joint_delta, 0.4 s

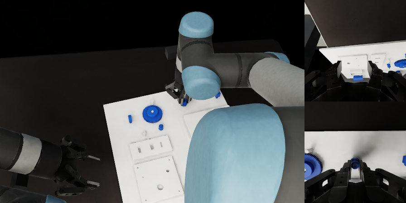R joints -180 -56 93 -127 -90 -14, 651 -119 43, 0 0 -100, 24 -97 0, 14. L joints -194 -81 139 -163 -130 -113, 402 130 98, 5 -67 -74, 100 7 0, 51. Camera 153 -10 755, 57 -1 -82, -2 -100 0

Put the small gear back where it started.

R500502502498500500517 L500500500500500500501
